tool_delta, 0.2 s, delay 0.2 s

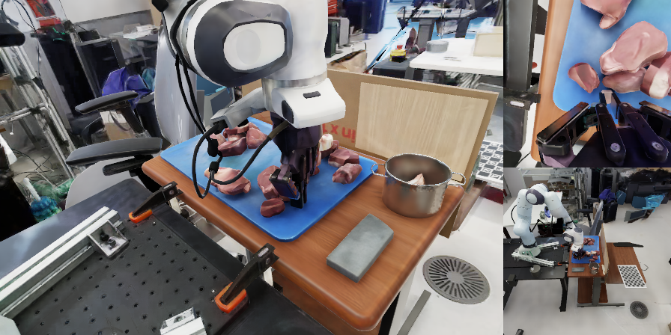R 44 331 407, 0 100 0, 51 0 86, 12. Camera 358, -6 54 84, 99 11 0

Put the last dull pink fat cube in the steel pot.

R501497499500500500501
